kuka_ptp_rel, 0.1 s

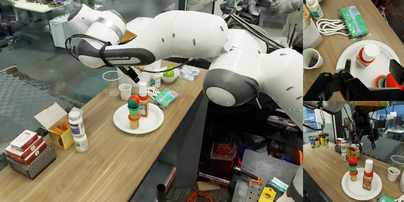R joints 20 49 -34 -57 -7 87 -68, 686 -116 205, -26 -50 -83, -88 48 -2, 61. Camera 201 630 702, 39 -72 -57, -88 -47 0

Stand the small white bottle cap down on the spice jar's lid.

PTP_REL {A1 -0.14, A2 0.07, A3 0.12, A4 0.25, A5 -0.05, A6 -0.21, A7 0.07}
GRIP(60.3)
